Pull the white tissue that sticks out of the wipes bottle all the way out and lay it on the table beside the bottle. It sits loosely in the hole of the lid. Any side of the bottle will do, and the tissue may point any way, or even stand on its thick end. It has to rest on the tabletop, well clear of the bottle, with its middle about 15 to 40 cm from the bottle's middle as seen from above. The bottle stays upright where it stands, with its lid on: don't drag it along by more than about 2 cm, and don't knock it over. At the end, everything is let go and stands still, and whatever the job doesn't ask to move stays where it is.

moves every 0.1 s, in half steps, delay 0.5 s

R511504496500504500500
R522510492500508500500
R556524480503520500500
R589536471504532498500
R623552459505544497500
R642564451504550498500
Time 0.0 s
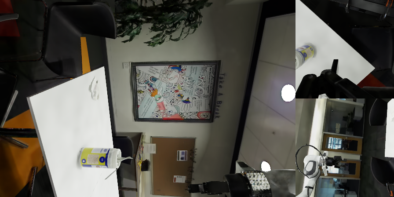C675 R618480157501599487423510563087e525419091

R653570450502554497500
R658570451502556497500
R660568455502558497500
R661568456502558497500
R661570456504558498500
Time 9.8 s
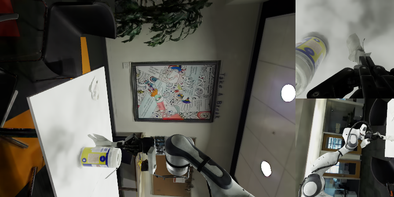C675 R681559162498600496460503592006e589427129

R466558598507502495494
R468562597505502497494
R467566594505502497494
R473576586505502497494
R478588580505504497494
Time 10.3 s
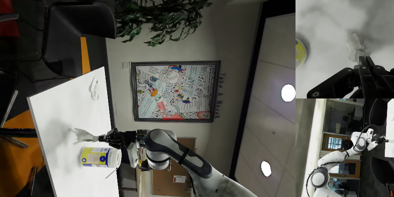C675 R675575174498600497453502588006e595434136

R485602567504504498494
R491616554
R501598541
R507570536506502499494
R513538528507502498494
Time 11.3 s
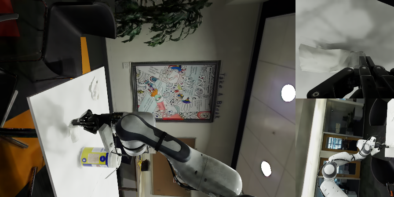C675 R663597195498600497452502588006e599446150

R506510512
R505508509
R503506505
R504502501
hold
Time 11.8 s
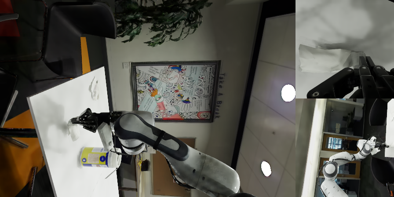C675 R664597197499600498453502588006e600448151

hold
hold
R496498499
R496498499
R497498498
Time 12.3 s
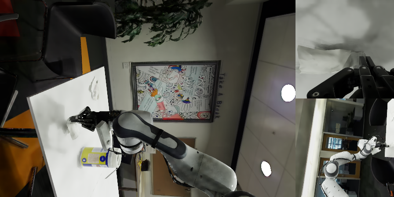C675 R665598198499600499455500589006e601449151

R497498498
R497498498
R497498498
R497496498500498500520
R497494498500498500520
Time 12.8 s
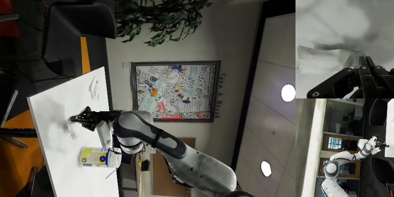C675 R665598198499600500455500589006e601449151

R497486498500498500536
R497478498500498500527
R497456498500498500528
R495434496500500500520
R492404494499500502527
R487382490498500503519
R485372486496500502529
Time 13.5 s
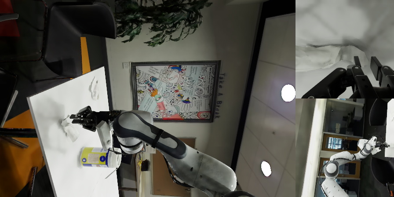C675 R665598198499600500454500589033e601448151

R484372485496500502524
R482398481496500502520
R482426481496500502511
R482460481
R485482480
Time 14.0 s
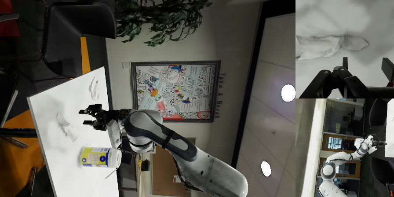C675 R667584200500600501454499589068e597442148

R488494483
R490496484
R491494485
R493494487
R494492488
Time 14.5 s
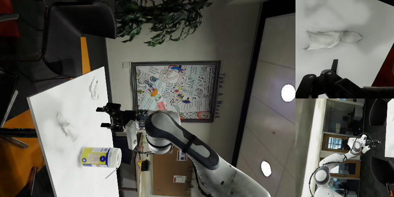C675 R666571200500600502454498589088e591434143

R496492492
R497494495
R498498496
R498500499
hold
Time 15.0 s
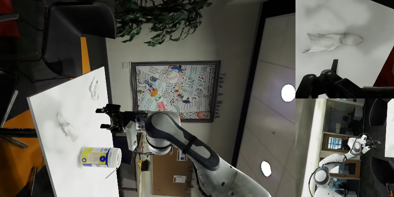C675 R665571198499600501454499589088e591434143

hold
hold
hold
hold
hold
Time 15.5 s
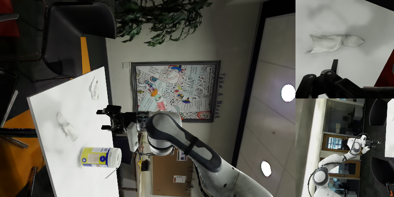C675 R665570198499600500453500588088e590433142

hold
hold
hold
hold
hold
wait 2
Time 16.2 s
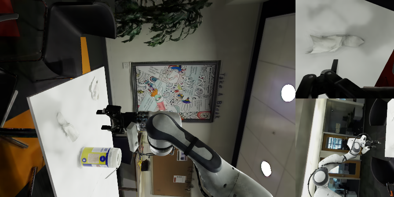C675 R665570198499600500454500589088e590433142

hold
hold
hold
hold
hold
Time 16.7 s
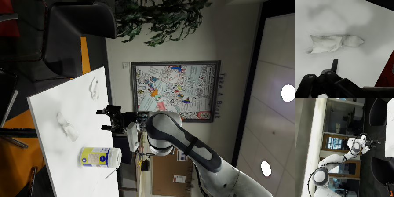C675 R664570198499600499454500589088e590433142

done
